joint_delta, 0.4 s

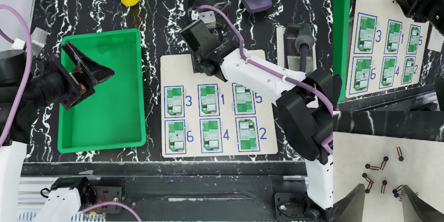R joints 39 123 88 -22 18 24, 414 -21 35, 59 8 -80, 16 -99 2, 34. L joints 4 56 60 -47 28 -36, 258 228 257, 68 -41 -61, 19 -71 68, 87. Camera 3 11 850, 29 9 -95, 4 -100 -8

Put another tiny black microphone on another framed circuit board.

R493498501512474490501 L500500500500500500501
